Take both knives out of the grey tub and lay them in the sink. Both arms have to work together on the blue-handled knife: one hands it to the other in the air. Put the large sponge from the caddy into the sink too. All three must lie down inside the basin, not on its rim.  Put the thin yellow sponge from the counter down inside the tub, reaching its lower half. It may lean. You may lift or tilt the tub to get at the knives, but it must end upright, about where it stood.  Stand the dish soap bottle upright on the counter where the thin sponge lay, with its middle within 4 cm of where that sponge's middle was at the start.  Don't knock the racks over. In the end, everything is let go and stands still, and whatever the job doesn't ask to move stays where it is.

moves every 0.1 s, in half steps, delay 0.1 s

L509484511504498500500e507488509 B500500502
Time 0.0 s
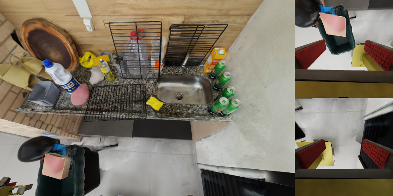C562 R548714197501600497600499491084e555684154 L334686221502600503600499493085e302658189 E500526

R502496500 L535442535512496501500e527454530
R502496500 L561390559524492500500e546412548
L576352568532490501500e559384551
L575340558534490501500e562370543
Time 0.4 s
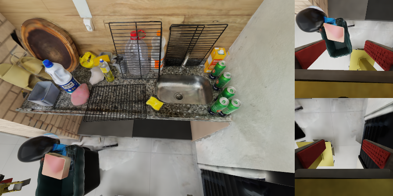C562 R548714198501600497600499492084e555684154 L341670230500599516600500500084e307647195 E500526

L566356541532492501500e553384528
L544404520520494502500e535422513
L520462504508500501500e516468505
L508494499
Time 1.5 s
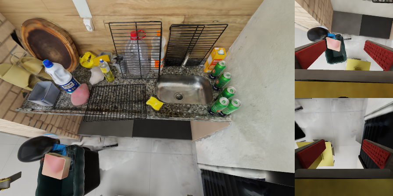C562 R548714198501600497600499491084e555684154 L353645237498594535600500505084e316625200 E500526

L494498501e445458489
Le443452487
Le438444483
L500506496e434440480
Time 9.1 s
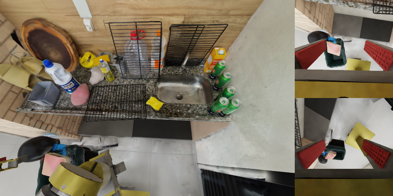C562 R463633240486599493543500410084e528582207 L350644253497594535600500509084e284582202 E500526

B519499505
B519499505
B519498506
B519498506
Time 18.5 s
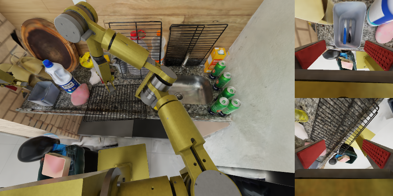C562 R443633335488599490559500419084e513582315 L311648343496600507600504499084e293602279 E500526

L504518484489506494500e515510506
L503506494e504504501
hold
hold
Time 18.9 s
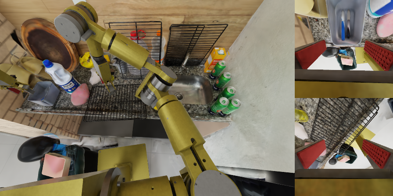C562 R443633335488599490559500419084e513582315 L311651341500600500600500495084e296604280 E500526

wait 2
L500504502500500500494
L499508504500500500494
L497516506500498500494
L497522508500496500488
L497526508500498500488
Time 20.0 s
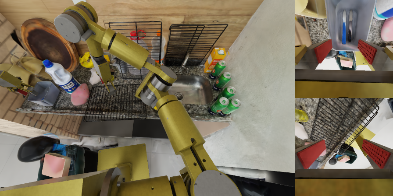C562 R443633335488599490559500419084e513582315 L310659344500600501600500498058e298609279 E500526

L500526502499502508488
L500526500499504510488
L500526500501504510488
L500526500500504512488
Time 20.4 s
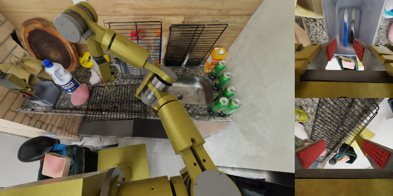C562 R443633335488599490559500419084e513582315 L309665344494600500600506497038e299611279 E500526

L500528500500504512488
L500526500501504510490
L498528500500504512500
L500528500500504512500e518524500
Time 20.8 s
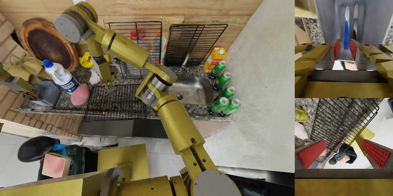C562 R443633335488599490559500419084e513582315 L309671344485599501599515494023e301615279 E500526

L502526498499506510500e518524499
L502526498499504508500
L500526500
L500524500
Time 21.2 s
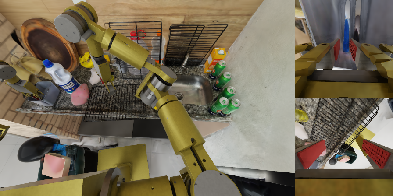C562 R443633335488599490559500419084e513582315 L309677344478598501597522491023e303619279 E500526

L500522500
L498522498
L498520498
L498514500
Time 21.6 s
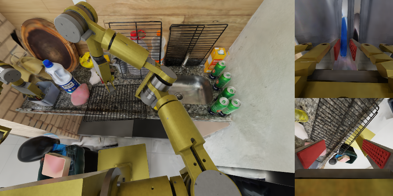C562 R443633335488599490559500419084e513582315 L310681344478598501597522491023e303622278 E500526

L498510500
L500506500500502502494
L500502500500502502494
L500498500500500500494
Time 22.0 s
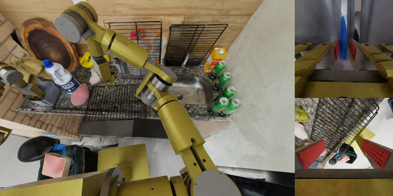C562 R443633335488599490559500419084e513582315 L309683344478597502597522491020e303623277 E500526

L500498500500500500490
L500500500500500500491
L500500500500500500492
L500498500500500500495
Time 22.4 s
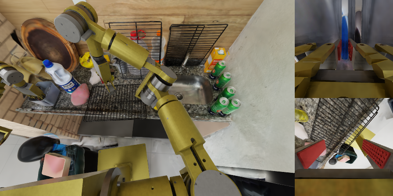C562 R443633335488599490559500419084e513582315 L309683344478597502597523491013e303623277 E500526

L500498500500500500495
L500494500500500500504
L500490500
L502482500
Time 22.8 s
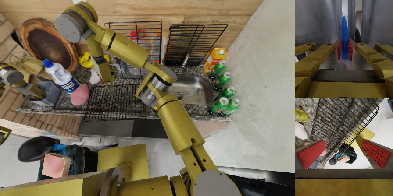C562 R443633335488599490559500419084e513582315 L309683344477597502597523491013e303623277 E500526

L502476500
L502474500
L502472500
L502472502501498496500
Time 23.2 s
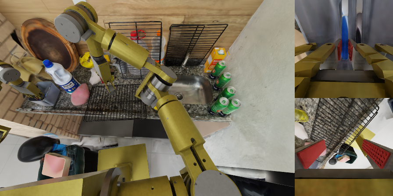C562 R443633335488599490559500419084e513582315 L309678344477597501597523491013e303620278 E500526

L502472502501496492500
L500472500499496490500
L500472500499496490500
L500472500501496490500
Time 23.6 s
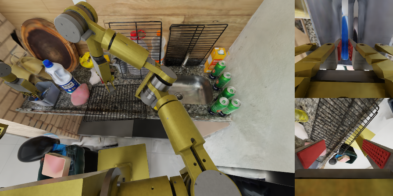C562 R443633335488599490559500419084e513582315 L310673344483599501598517493013e303617279 E500526

L500472500502496488500
L500474502500496488500
L500472502499496490500
L500472500499496490500
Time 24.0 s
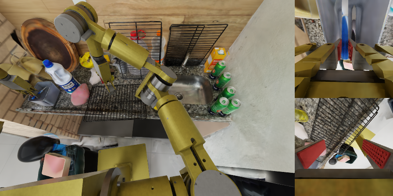C562 R443633335488599490559500419084e513582315 L310668344490600501599510495013e301615279 E500526

L502472500500496488500
L503476496505498491500
L501480492511500493500
L504490484519502495500
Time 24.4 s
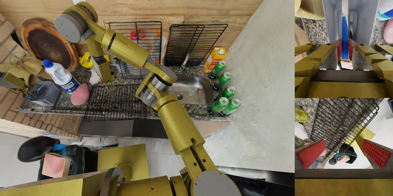C562 R443633335488599490559500419084e513582315 L310662344498600503600502497013e299614278 E500526

L505494480527506496500e477572459
L503496476529508498500e480576453
L505498477529508498500
L505498477520514499500
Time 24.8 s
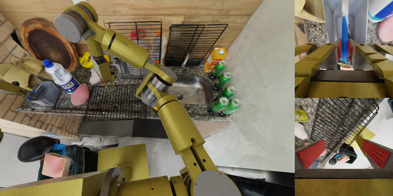C562 R443633335488599490559500419084e513582315 L312660340502597523600500493013e294626270 E500526

L506498475514518500500
L506496475508524499500
L506496475500530500500
L502496486500518500500
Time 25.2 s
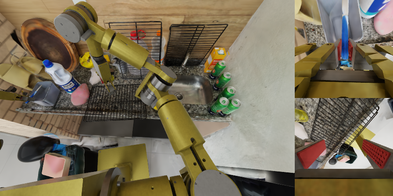C562 R443633335488599490559500419084e513582315 L313660335507595530597500477013e290633263 E500526

L504496488500516500500
L504496482500522500500
L502496484500518500500
L502492486500518500500
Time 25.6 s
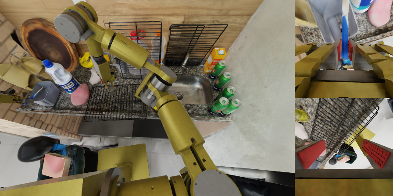C562 R443633335488599490559500419084e513582315 L314659332511595529593500463013e287632261 E500526

L504486484502524500500
L504480486502524500500
L501476490502520500500
L501474492502520500500
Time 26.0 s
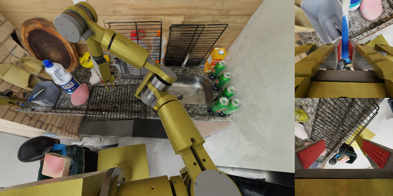C562 R443633335488599490559500419084e513582315 L315656329516595528585501447013e285631260 E500526

L501474492502520502500
L501480494502514502500e503492506
L501486496502510500500e505498505
L502494498
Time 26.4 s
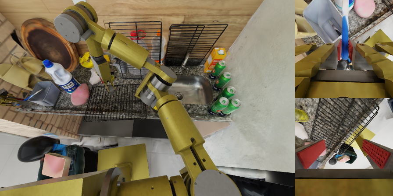C562 R443633335488599490559500419084e513582315 L315651327518595527578503437013e284628261 E500526

hold
hold
hold
L515500506e507500505
L558504520499502496500e525500522
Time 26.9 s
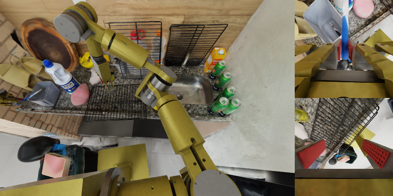C562 R443633335488599490559500420084e513582315 L315651327518595527577503436013e285628262 E500526

L616508537499506492500e549500539
L669508546497508490500e573496555
L710504544498512488500e596488564
L740498532501514490500e612480567
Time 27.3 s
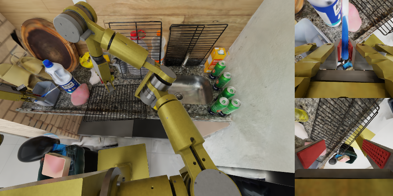C562 R442633335488599490560500420084e512582315 L343653335526593525575497434013e297627271 E500526

L757490512503516494500e624470562
L760484493505518497500e632460555
L746478475508516497500e627456542
L718476460510516497500e617456529
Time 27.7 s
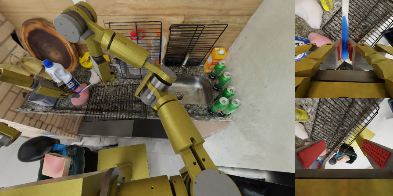C562 R442633335488599490559500420084e512582315 L397651337533591524567495426013e322621283 E500526

L680478455510514499500e601458516
L635482461510510499500e578466509
L578488475506506499500e546480502
L528496488e516492500
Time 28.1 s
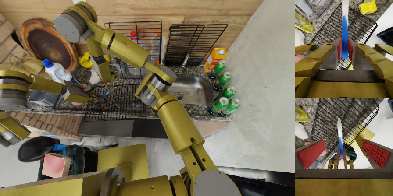C562 R443633335488599490559500419084e513582315 L432647329537589527560499420013e341614287 E500526

L505498497
hold
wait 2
R498504500500500500494
R498510498500500500494
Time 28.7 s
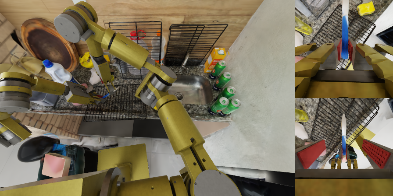C562 R443633335488599490559500419084e513582315 L433647328537589527560500420013e343613287 E500526

R498518498500500500494
R496524497500500500488
R495528495500500500488
R495528495498500500488
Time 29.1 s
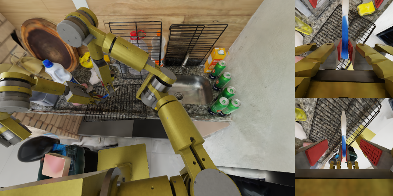C562 R442637334488599490559500420071e513585316 L433647328537589527560500420013e343613287 E500526

R496526497498500500488
R496526497500500500488
R497528495500500500488
R497528495500500500488 Le508506497
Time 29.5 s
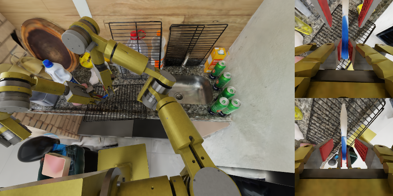C562 R441643334488599490559499420051e513589316 L433647328537589527560500420013e343613287 E500526

R498516498500500500488 Le508506497
R500508498500500500488
R498510498
R498506500500500500488
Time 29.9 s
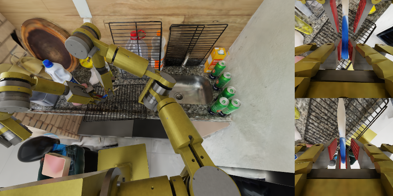C562 R440646333487599490559499420035e514591316 L433647328536589527560500420013e343614287 E500526

R500500500500500500494
R500500500500500500488e498508500
R500500500500500500488
R498500498500500500494
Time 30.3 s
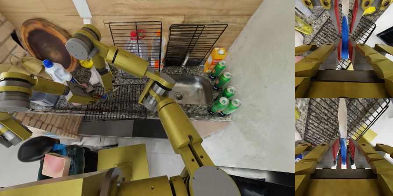C562 R440647333487599490559499419021e514592316 L433647328536589527560500420013e343614287 E500526

R500498500500500500490
R500498500500500500492
R500500500500500500495
R500500500500500500493
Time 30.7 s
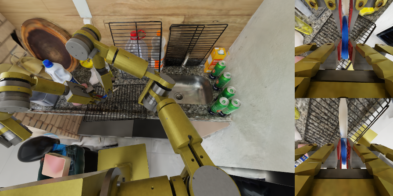C562 R440647333487599490559500419012e513593316 L433647328536589527560500420013e343614287 E500526

R500500500500500500495
R500500500500500500495
R500498500500500500504 L500500500500500500518
L500500500500500500518
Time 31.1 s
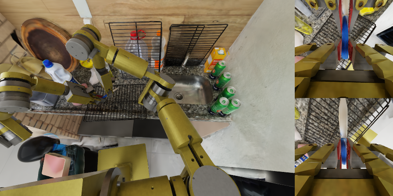C562 R440647333487599490559500419012e513593316 L433647328536589527560500420014e343614287 E500526

L500498500500500500515
L500498502500500500505
hold
hold
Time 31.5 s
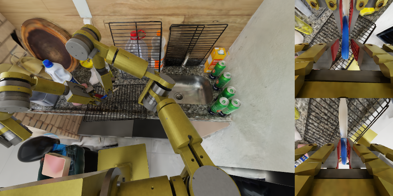C562 R440647333487599490559500419012e513593316 L433647328536589527560500420029e343614287 E500526

hold
R502494502 L498494498
R504490503 L498490498
R507484505 L496482497
R509480507 L493474495
R509476507 L493472495
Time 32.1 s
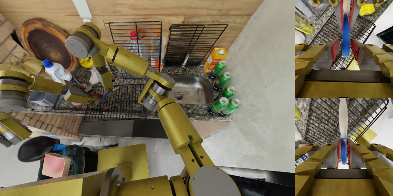C562 R441645334487599490559500419012e514591316 L432645328536589527560500420029e343613287 E500526

R509476507 L493472495
R509476507 L493472495
R509476507 L495472495
R507482505 L496478497
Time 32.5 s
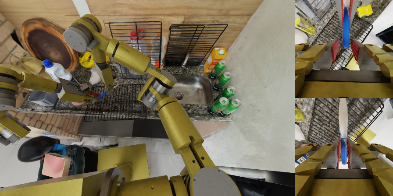C562 R443640335487599490559500419012e514588316 L430639327536589527560500420029e343610288 E500526

R503486505 L496484497
R502492502 L498490500
L500496500
hold
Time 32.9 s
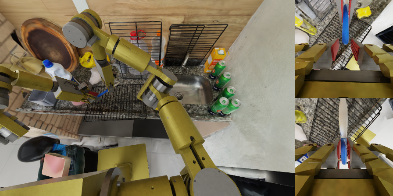C562 R444638336487599490559500419012e515587316 L430636326536589527560500420029e343608288 E500526

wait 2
R507506507497504504500e510510503
R527526526493516509500e535540507
R559554553488534514500e567576509
R596580576483550518500e599606502
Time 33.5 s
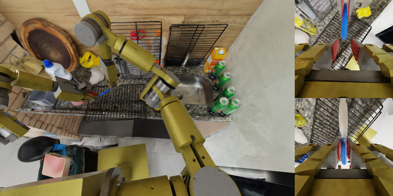C562 R448642340482598488552499415012e521593316 L430636326536589528560500420029e343608288 E500526

R641604589484562516500e623624485
R687624589484574512500e641634462
R731634578487582506500e649628434
R767632556492582497500e650612414
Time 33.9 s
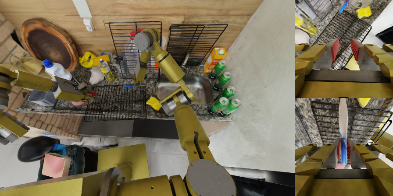C562 R480664358466594491506492400012e546617311 L430636326536589528560500420029e343608288 E500526

R786616531498578488500e640584401
R782590506501572480500e623558401
R750560489503558478500e600534411
R693532481503542482500e573516430
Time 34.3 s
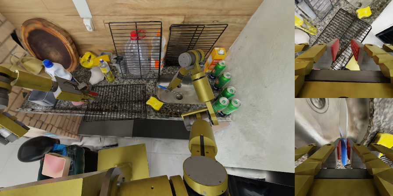C562 R538686364475596507452494413012e572634293 L430636326536589528560500420029e343608288 E500526

R615512484502526488500e542504457
R543502494501508494500e516500484
R508500499
hold
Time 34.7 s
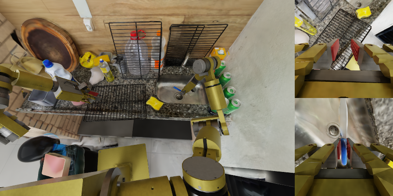C562 R559689361483598512438499422012e582636284 L430636326537589527560500420029e343608288 E500526

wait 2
L469506522497492504500e488498500
L385524571492472511500e455502502
L276544614483448518500e415506500
L187552616473430520500e386506494
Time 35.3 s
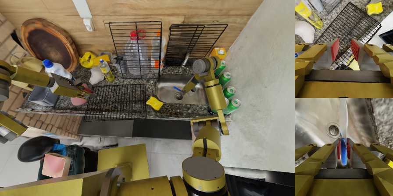C562 R559689361483598512438499421012e582636284 L413640336528592528571500430029e338608288 E500526

L302530561482456512500e428502494
L286526529480454511500e423498489
L186534504468432514500e388496476
L293520495479454507500e424496483
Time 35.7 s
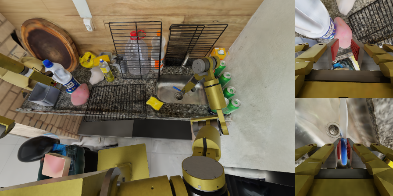C562 R559689362483598512438499421012e581636284 L358648348507598517594500465029e319609286 E500526

L330510473481462503500e436494481
L303510450475456503500e427492473
L355504455482466501500e445494478
L448500481494488501500e479496491
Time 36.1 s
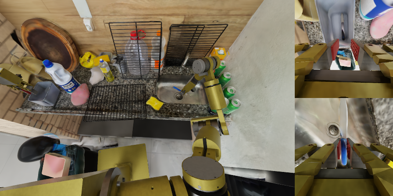C562 R559689362483598512438499421012e581636284 L316651341500600502600500497029e303608282 E500526

L490498497
hold
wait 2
R500504500 L502504502500500500494
R500508500 L503508505500500500494
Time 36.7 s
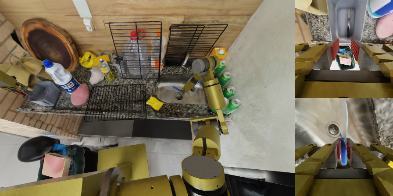C562 R559689362483598512439499421012e581636285 L312651339500600500600500500029e301608280 E500526

R500518500 L505514509500500500495
R500524500 L506518511
R500528498 L508520511
R500528498 L508520513
